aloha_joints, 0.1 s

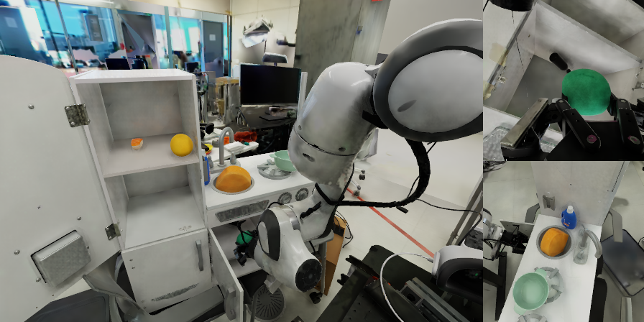R joints 17 50 -7 -116 -150 136 151, 655 45 -150, 84 -22 -50, 2 93 -38, 53. Camera 216 425 426, 69 -58 -43, -64 -77 0
[0.297, 0.866, -0.117, -2.023, -2.617, 2.370, 2.627, 0.60]

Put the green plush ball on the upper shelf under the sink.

[0.235, 1.030, -0.076, -1.803, -2.643, 2.333, 2.641, 0.15]
